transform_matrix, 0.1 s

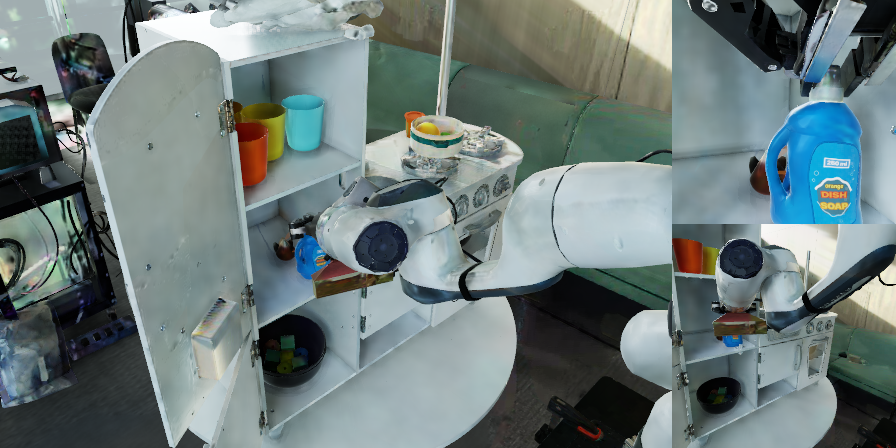R 630 220 33, 85 -33 -41, -36 -93 0, 27. Camera -59 755 589, 64 -54 -54, -65 -76 0
matrix: 0.378 -0.364 0.851 0.630 -0.150 -0.931 -0.332 0.220 0.914 -0.002 -0.406 0.033; gripper: 0.027

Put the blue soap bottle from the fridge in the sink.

gripper: 0.000
